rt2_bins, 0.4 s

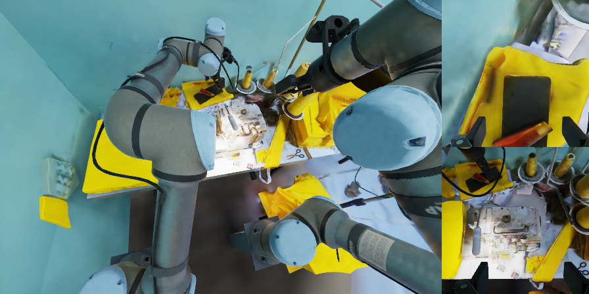R 378 -308 429, 47 0 -88, -1 -100 0, 88. L 765 -169 157, 19 -9 -98, -85 -51 -12, 87. Camera 69 4 740, 46 -19 -86, -22 -97 10

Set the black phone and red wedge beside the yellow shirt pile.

0 128 128 128 128 128 128 0 127 127 110 128 127 123 0
